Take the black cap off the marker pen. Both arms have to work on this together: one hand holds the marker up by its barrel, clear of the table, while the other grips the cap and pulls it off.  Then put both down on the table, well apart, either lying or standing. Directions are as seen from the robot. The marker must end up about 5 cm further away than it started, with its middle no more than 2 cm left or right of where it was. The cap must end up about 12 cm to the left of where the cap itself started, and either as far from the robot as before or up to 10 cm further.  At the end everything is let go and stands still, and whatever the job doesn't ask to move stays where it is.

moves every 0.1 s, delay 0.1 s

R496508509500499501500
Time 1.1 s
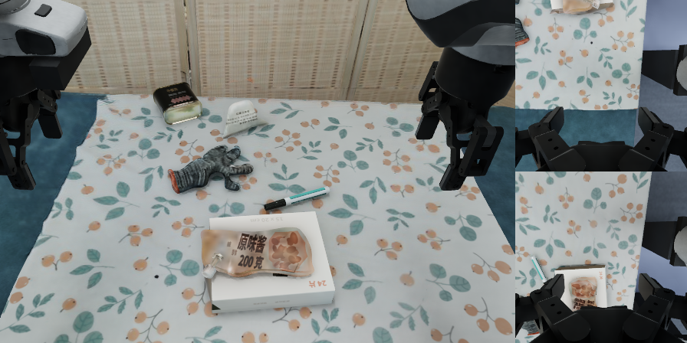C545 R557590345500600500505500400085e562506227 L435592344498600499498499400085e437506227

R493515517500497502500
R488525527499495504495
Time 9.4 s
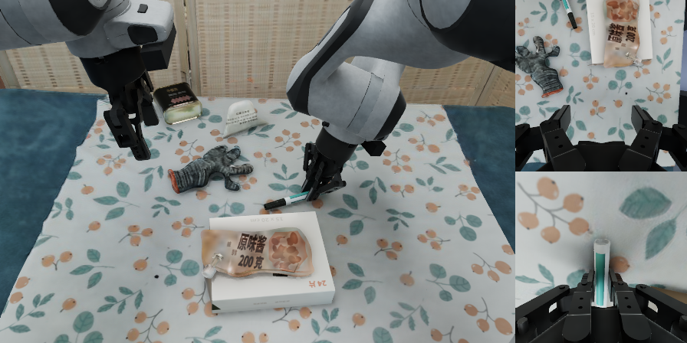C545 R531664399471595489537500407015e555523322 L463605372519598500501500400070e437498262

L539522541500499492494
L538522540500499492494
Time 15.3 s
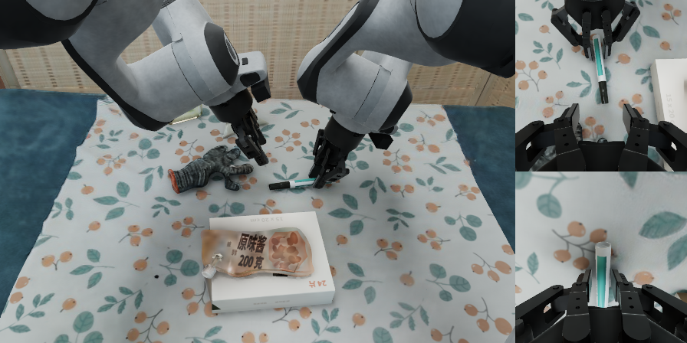C545 R536664409470595494519500402020e556527325 L507642407546589501506498400051e450519315

R500500500500500500484
R499500499500500500485
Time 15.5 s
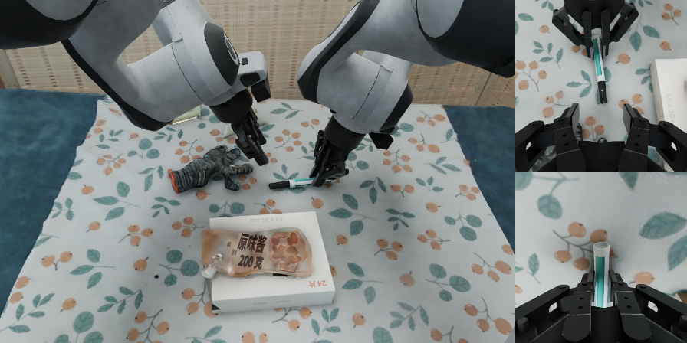C545 R536664410470595495519500402015e557526325 L507642407546589501506498400051e450519315

R499500499500500500485
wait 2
R499495499
R499491499
R497481500500503500490
R496471500500505500490
R491462501500508500490
R488457499499510500490
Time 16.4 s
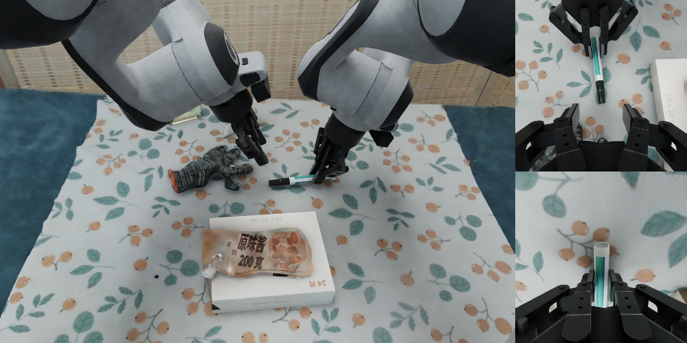C545 R536662411470595496517501401015e557526324 L507642407546589501506498400051e450519315

R489464495499508500490
R490469491498507501490 L504507502
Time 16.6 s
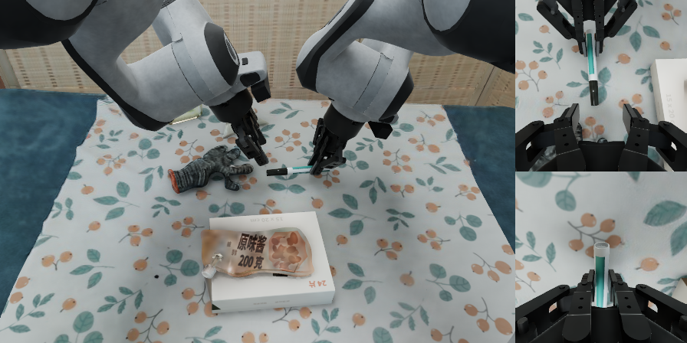C545 R534657413469595498513503401015e556524322 L507642407546589501506498400051e450519315

R492475489497506501490 L507512503501500499500
R495481489497506501490 L507514503
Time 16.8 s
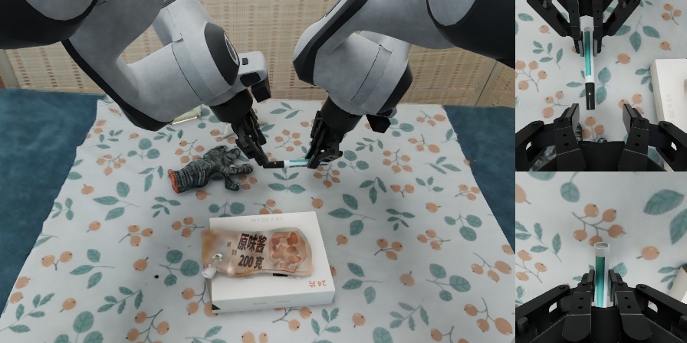C545 R533653413469595500511503401015e556522320 L507642407546589501506498400051e450519315

R496485489497504500490 L508517505
R497489489497503500490 L508518508
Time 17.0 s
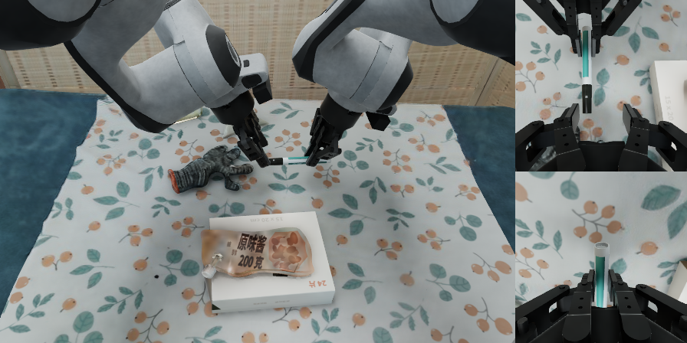C545 R532652413469595500509503400015e556521319 L508643406546589500506497400051e451519315

R498490490497503500490 L509517510503500499500
R499491490497503500490 L510516512504500499500
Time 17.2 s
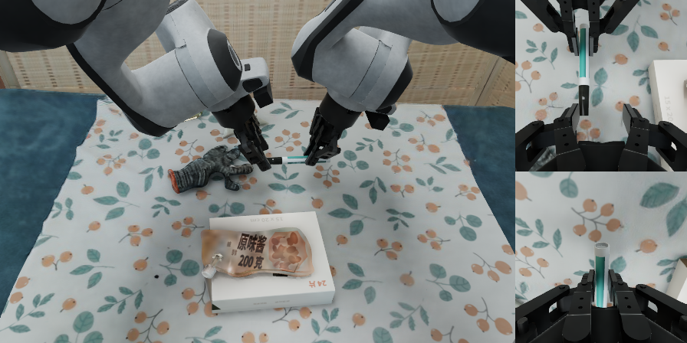C545 R532651413469595500508503400015e555520319 L508645405546589500506497400051e451520316

R500491491497502500490 L510516513504500499500
R500491491497501501490 L510515514504500499500
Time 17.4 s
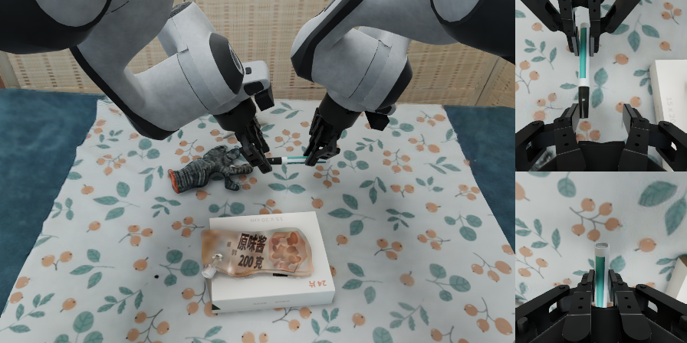C545 R532651412469595500507502400015e555520319 L509646405546589500506497400051e451521317

R500493494 L510515514503500499500
R500496496 L509512514503500499500
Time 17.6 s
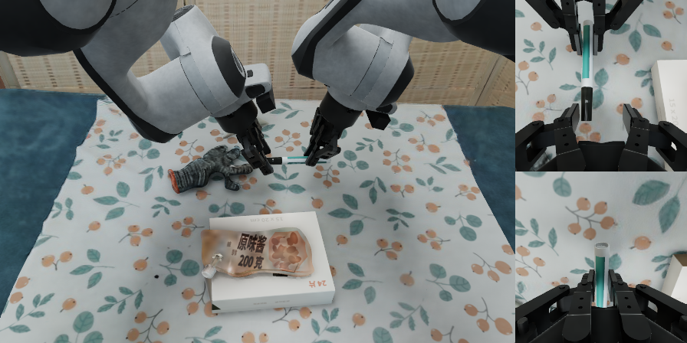C545 R532650411469595499507501400015e555519318 L509648406546589500506497400051e452521317

L507510513503500499500
L506508512504500499500
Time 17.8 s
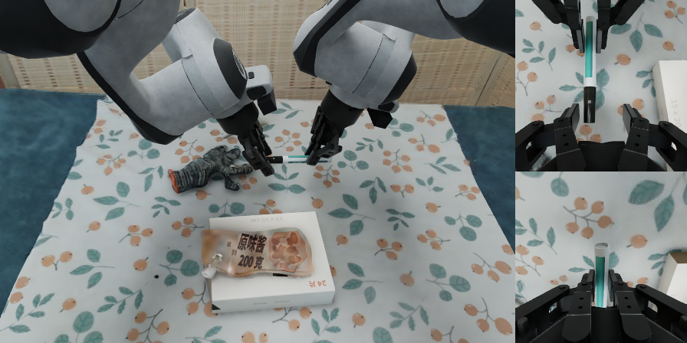C545 R532649410469595498507500400015e555518317 L510649406546589500506497400051e452522318

R499502501 L506507512504500499500
R499502502 L505506511504500499500
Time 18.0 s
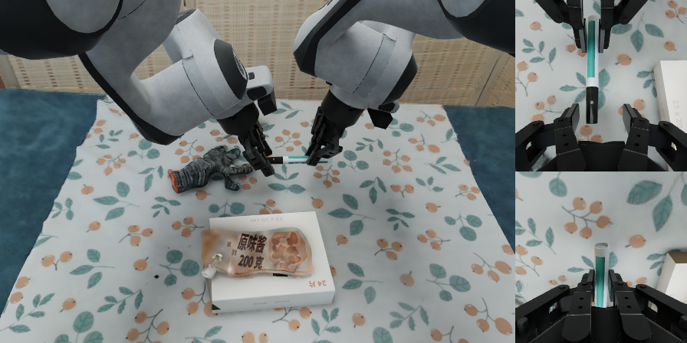C545 R532649410469595498507500400015e555518317 L510649406546589500506497400051e452523318

R499502503 L505506511503500499500
R499502503 L504506509
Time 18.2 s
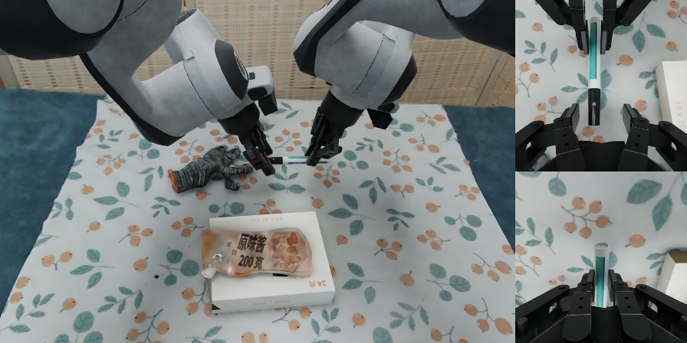C545 R532649410469595498507500400015e555518317 L511649407547588501506498400051e452523319

R500502502 L503505507
R500502502 L501503505
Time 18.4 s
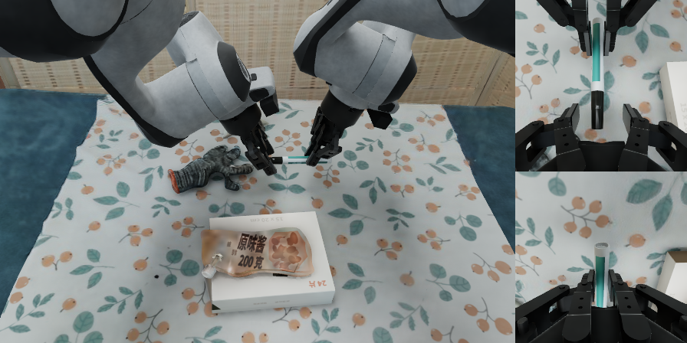C545 R532649410469595498506500400015e555518317 L511650408547588502506499400051e453524320

R500502502 L499500502
R500502502 L499498501
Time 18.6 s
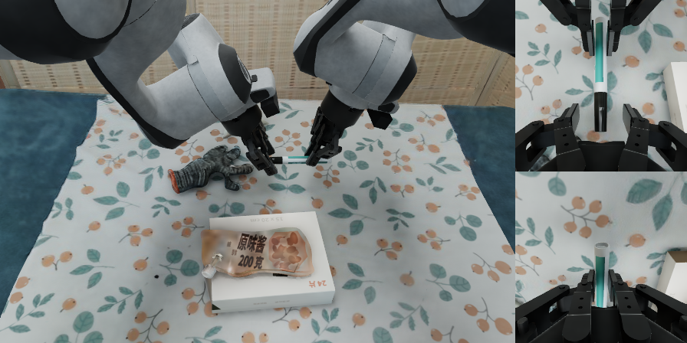C545 R532649410469595498506500400015e555518317 L512651409547588503506500400051e453525320

R500502502 L499498499
R500502502 L500498498
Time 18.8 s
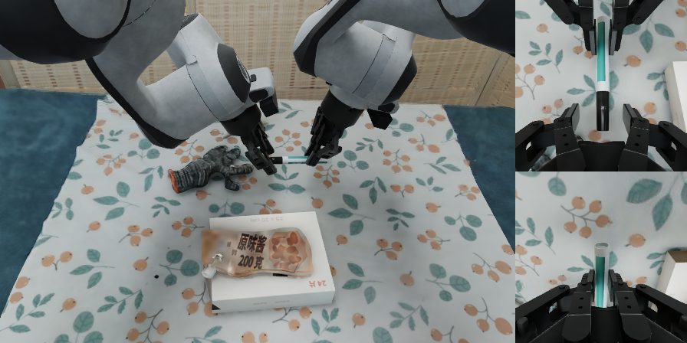C545 R532649410469595498506500400015e555518317 L511651410547588503506500400051e452525321

R500502502 L500498497
R500501503 L500499497
R500501503 L499499498
